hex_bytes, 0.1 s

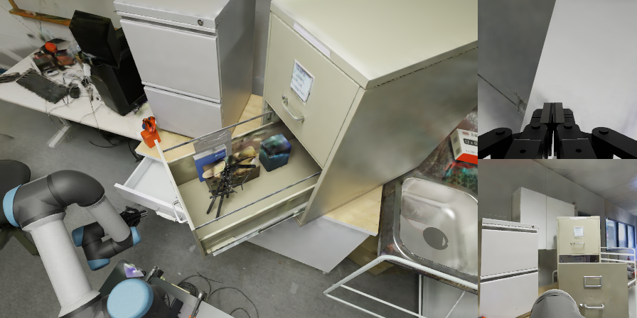R -475 1207 546, 72 42 56, -3 -78 62, 1. Camera 1105, 0 81 59, 100 1 0

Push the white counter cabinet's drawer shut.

80E82182B800800800FE9
